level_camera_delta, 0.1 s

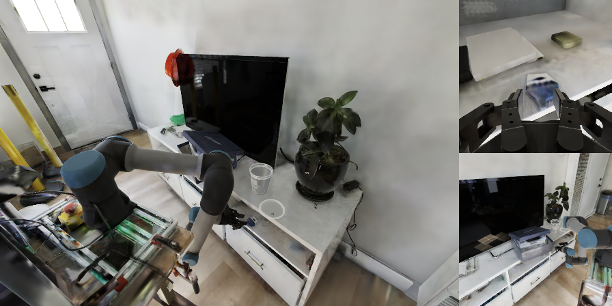R 33 854 680, 83 49 26, 29 0 -96, 40. Camera 1200, -3 52 85, 100 5 0

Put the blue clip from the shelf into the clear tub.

R502504501500500500501
